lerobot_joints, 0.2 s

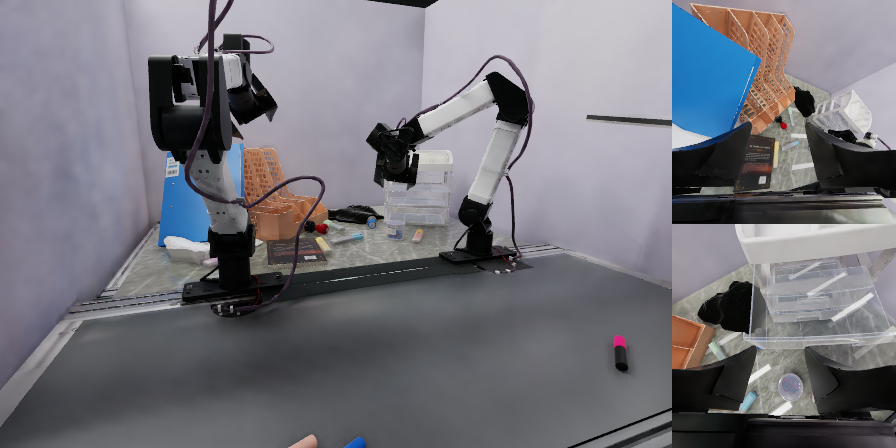R joints 38 75 48 -25 60 52, 308 -223 168, 79 -48 -38, -54 -84 -7, 78. L joints -15 49 64 -31 -5 -34, 282 226 346, 94 -17 -28, 0 -86 52, 87. Camera -677 316 307, 92 -31 -24, -32 -95 0
{"right_j1.pos": 38.1, "right_j2.pos": 74.6, "right_j3.pos": 47.7, "right_j4.pos": -25.4, "right_j5.pos": 60.0, "right_j6.pos": 51.7, "right_grip.pos": 90, "left_j1.pos": -15.4, "left_j2.pos": 49.4, "left_j3.pos": 63.5, "left_j4.pos": -30.9, "left_j5.pos": -4.8, "left_j6.pos": -33.6, "left_grip.pos": 100}

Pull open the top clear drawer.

{"right_j1.pos": 38.8, "right_j2.pos": 73.5, "right_j3.pos": 47.4, "right_j4.pos": -28.1, "right_j5.pos": 60.8, "right_j6.pos": 54.0, "right_grip.pos": 76, "left_j1.pos": -15.4, "left_j2.pos": 49.4, "left_j3.pos": 63.5, "left_j4.pos": -30.9, "left_j5.pos": -4.8, "left_j6.pos": -33.6, "left_grip.pos": 100}
